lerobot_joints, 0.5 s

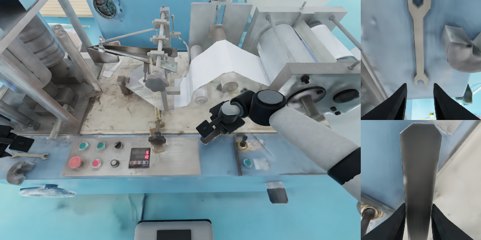R joints -48 37 -53 -76 -31 -6 -74, 517 -194 54, 0 0 -100, 85 53 0, 29. L joints -40 61 -42 -63 -31 -12 -64, 446 528 58, 1 21 -98, -100 9 1, 31. Camera 263 -38 561, 50 -1 -87, -2 -100 0
{"right_j1.pos": -48.0, "right_j2.pos": 36.5, "right_j3.pos": -53.0, "right_j4.pos": -76.3, "right_j5.pos": -30.8, "right_j6.pos": -6.2, "right_j7.pos": -73.6, "right_grip.pos": 32, "left_j1.pos": -40.5, "left_j2.pos": 61.0, "left_j3.pos": -42.1, "left_j4.pos": -63.1, "left_j5.pos": -30.7, "left_j6.pos": -12.3, "left_j7.pos": -63.8, "left_grip.pos": 34}

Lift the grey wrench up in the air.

{"right_j1.pos": -48.8, "right_j2.pos": 38.4, "right_j3.pos": -54.5, "right_j4.pos": -80.3, "right_j5.pos": -29.4, "right_j6.pos": -3.1, "right_j7.pos": -74.0, "right_grip.pos": 0, "left_j1.pos": -39.0, "left_j2.pos": 60.4, "left_j3.pos": -40.4, "left_j4.pos": -61.2, "left_j5.pos": -30.8, "left_j6.pos": -14.3, "left_j7.pos": -61.5, "left_grip.pos": 34}
